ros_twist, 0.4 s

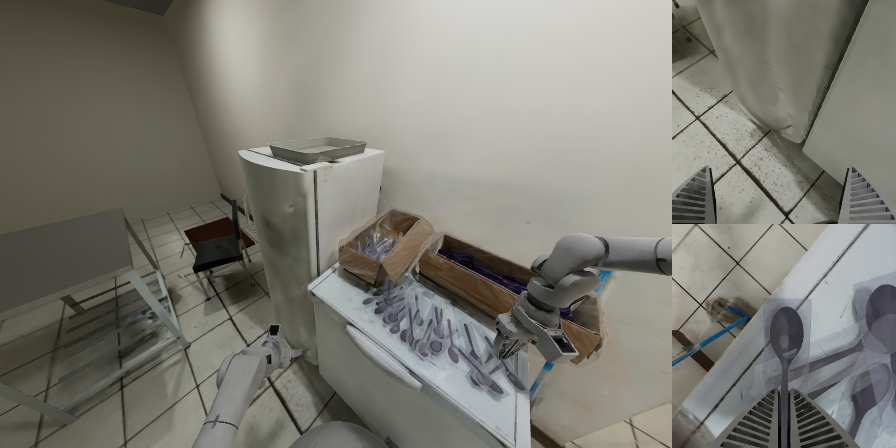R 347 -495 18, -3 -2 -100, 1 100 -2, 7. L 445 224 -177, 50 0 -87, 0 -100 0, 119. Base. Camera 58 25 663, 86 -1 -52, 0 -100 1

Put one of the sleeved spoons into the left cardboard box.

right_twist: {linear: {x: 0.003, y: -0.001, z: 0.003}, angular: {x: 0.00, y: -0.01, z: 0.00}}
right_gripper: {position: 0.001}
left_twist: {linear: {x: 0.000, y: 0.000, z: 0.000}, angular: {x: 0.00, y: 0.00, z: 0.00}}
left_gripper: {position: 0.119}
cmd_vel: {linear: {x: 0.000, y: 0.000}, angular: {z: 0.000}}
